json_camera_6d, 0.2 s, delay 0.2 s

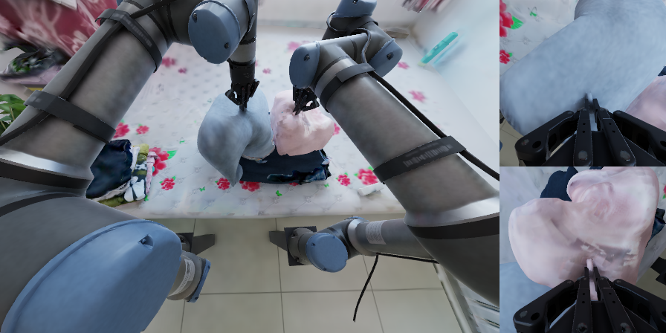R 199 -235 589, -12 39 91, 51 81 -28, 9. L -25 -230 534, -2 40 92, 77 -58 27, 9. Camera 761, 3 -40 -92
{"right": {"position": [0.199, -0.235, 0.589], "rotation": [0.853, -0.430, 0.296, 0.509, 0.813, -0.285], "gripper": 0.009}, "left": {"position": [-0.025, -0.230, 0.534], "rotation": [-0.640, -0.710, 0.295, 0.768, -0.578, 0.274], "gripper": 0.009}}

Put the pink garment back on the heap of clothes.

{"right": {"position": [0.199, -0.234, 0.589], "rotation": [0.853, -0.430, 0.296, 0.509, 0.813, -0.284], "gripper": 0.000}, "left": {"position": [-0.014, -0.224, 0.554], "rotation": [-0.639, -0.703, 0.310, 0.769, -0.587, 0.253], "gripper": 0.000}}
